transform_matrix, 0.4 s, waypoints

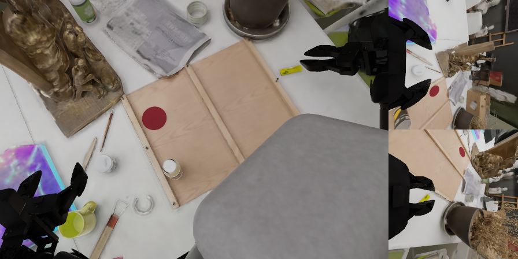R 384 -467 154, 65 37 -66, 50 -87 1, 30. L 378 336 251, 79 -22 -58, -26 -97 2, 92. Camera 155 62 898, 23 -11 -97, -45 -89 0
right matrix: 0.574 0.498 0.650 0.384 0.334 -0.867 0.370 -0.467 0.748 0.005 -0.664 0.154; gripper: 0.030
left matrix: 0.562 -0.258 0.786 0.378 -0.132 -0.966 -0.223 0.336 0.817 0.021 -0.576 0.251; gripper: 0.092

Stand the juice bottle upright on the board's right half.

right matrix: 0.580 0.498 0.645 0.384 0.333 -0.867 0.369 -0.467 0.743 0.001 -0.669 0.153; gripper: 0.070
